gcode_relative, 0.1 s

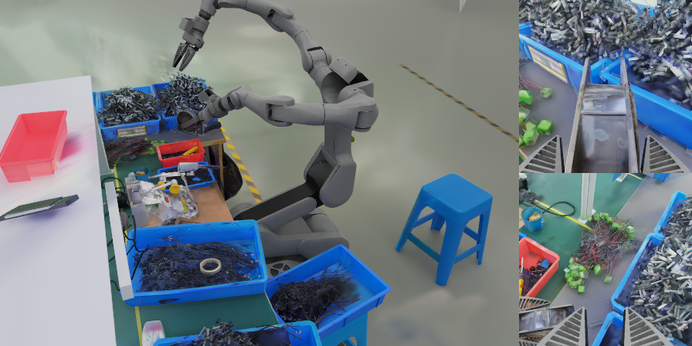R 549 -514 341, 58 15 -80, 45 -88 16, 35. L 539 -411 104, 51 -64 -57, -78 -62 -1, 78. Camera 888 1480 1112, -28 -77 -56, -94 34 0

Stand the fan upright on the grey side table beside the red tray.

T1 G91 G1 X0.0 Y0.0 Z0.0 A0.0 B0.0 C0.0 S35.8
T2 G91 G1 X5.7 Y-4.1 Z-2.2 A0.0 B0.0 C0.0 S38.5
